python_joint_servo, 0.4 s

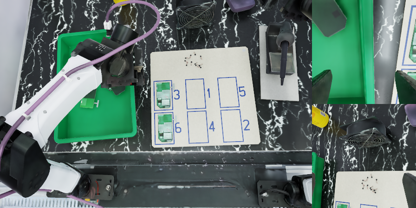R joints 9 81 81 -23 -11 28, 418 -190 331, 87 33 -38, 11 -86 -49, 88. L joints -27 92 71 -51 -10 -29, 299 170 117, 35 3 -94, 7 -100 0, 63. Camera 3 11 850, 29 9 -95, 4 -100 -8
right.servo_j([0.151, 1.419, 1.419, -0.404, -0.193, 0.488])
right.gripper.move(0.088)
left.servo_j([-0.466, 1.613, 1.240, -0.886, -0.178, -0.505])
left.gripper.move(0.063)

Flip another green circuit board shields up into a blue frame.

left.servo_j([-0.285, 1.501, 1.132, -0.826, -0.099, -0.255])
left.gripper.move(0.064)
